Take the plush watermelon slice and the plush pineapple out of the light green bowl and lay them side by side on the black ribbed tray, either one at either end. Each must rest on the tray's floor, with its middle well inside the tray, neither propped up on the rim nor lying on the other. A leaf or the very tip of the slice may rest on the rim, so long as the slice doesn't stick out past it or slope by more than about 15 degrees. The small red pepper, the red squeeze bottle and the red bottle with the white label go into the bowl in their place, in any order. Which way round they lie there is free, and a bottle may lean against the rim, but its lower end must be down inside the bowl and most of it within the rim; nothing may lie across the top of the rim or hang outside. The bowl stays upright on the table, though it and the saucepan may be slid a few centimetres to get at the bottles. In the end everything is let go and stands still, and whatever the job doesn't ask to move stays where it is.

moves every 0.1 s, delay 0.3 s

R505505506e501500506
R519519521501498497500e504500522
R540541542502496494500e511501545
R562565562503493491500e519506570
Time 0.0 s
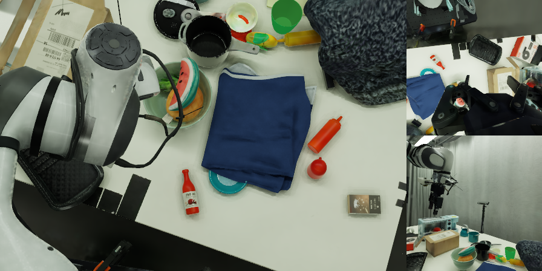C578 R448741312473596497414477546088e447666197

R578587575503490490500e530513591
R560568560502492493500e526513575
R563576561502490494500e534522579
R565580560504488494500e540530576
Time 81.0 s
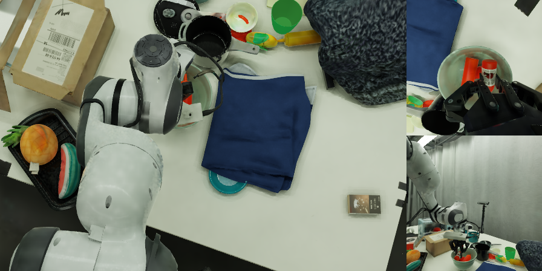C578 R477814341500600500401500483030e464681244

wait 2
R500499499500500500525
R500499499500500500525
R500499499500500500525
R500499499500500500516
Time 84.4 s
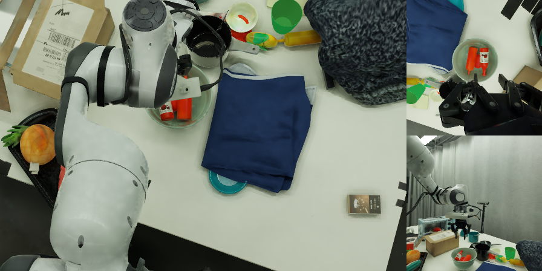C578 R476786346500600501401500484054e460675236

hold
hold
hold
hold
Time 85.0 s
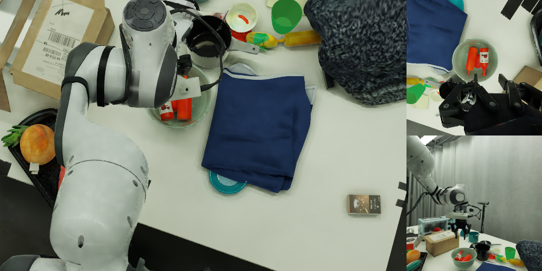C578 R476786346500600501401500484054e460675236

done
